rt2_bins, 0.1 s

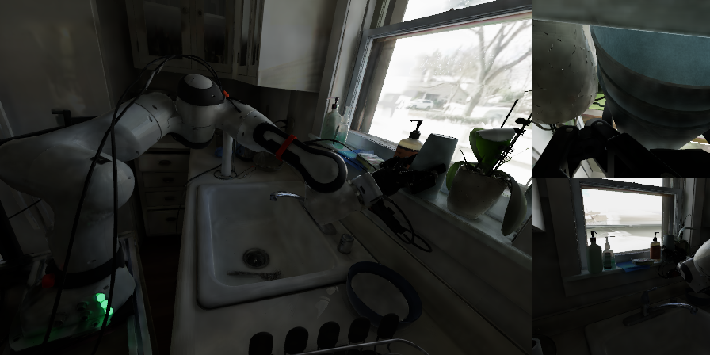R 754 -316 355, 74 -41 53, 48 88 2, 76. Camera 85 -500 506, 55 72 -42, 82 -56 11

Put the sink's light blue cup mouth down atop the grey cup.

0 128 128 128 128 128 128 149
